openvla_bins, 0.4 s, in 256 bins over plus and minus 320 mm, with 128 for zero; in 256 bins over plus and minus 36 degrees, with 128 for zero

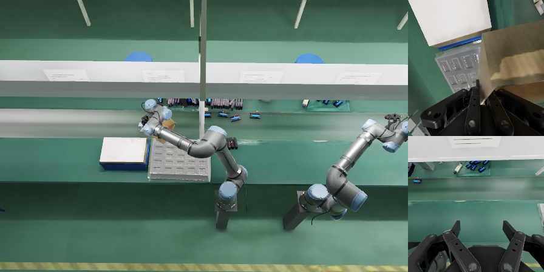R 1127 -31 2071, -1 4 100, 100 2 1, 87. L -326 4 2358, 10 72 69, 25 -69 68, 7. Camera 2286, 1 -50 -87

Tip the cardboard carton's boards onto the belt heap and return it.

128 128 128 128 128 128 254 134 132 128 135 160 105 20
